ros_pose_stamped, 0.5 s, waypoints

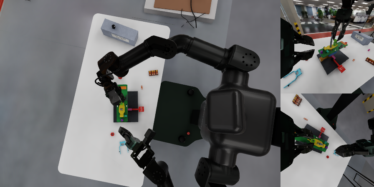R 492 29 164, -33 38 -87, 76 65 0, 18. L 449 183 168, 66 -39 -65, -63 18 -75, 18. Camera 368 57 1193, 2 -11 -99, -98 -22 1
right_pose: {position: {x: 0.4924, y: 0.0295, z: 0.1639}, orientation: {x: -0.407, y: -0.876, z: -0.108, w: 0.236}}
right_gripper: {position: 0.0178}
left_pose: {position: {x: 0.4491, y: 0.1833, z: 0.1685}, orientation: {x: -0.514, y: 0.748, z: -0.380, w: 0.178}}
left_gripper: {position: 0.0176}

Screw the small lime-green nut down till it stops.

right_pose: {position: {x: 0.4907, y: 0.0286, z: 0.1635}, orientation: {x: -0.490, y: -0.833, z: -0.129, w: 0.222}}
right_gripper: {position: 0.0000}
left_gripper: {position: 0.0170}
